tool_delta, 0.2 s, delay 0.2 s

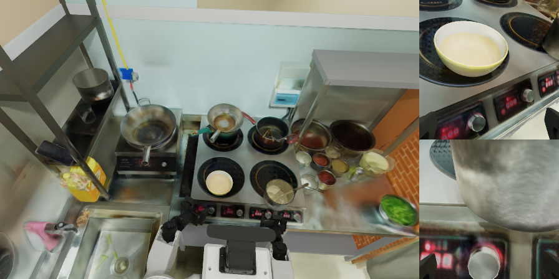R 360 1217 465, 6 34 94, 100 -4 -5, 89. L -27 1065 457, 61 37 70, 79 -22 -57, 89. Camera 1209, 1 77 64, 100 -2 0

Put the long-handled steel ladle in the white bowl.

L558602564472490523500
